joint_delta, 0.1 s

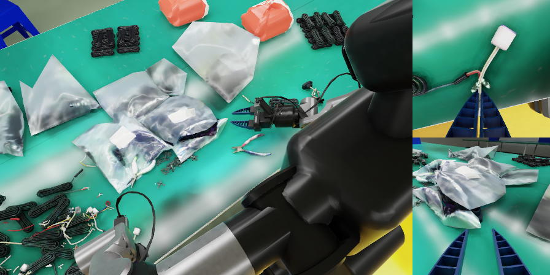R joints -25 -41 65 -72 133 24 84, 424 -78 40, 69 66 -30, 69 -72 2, 38. L joints -12 89 -55 -87 -91 -38 -73, 201 522 15, 0 1 -100, -31 -95 -1, 3. Camera -10 383 963, 40 -29 -87, -59 -81 0

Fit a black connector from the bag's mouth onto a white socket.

R674726180417492245219499 L503531504470512499494497
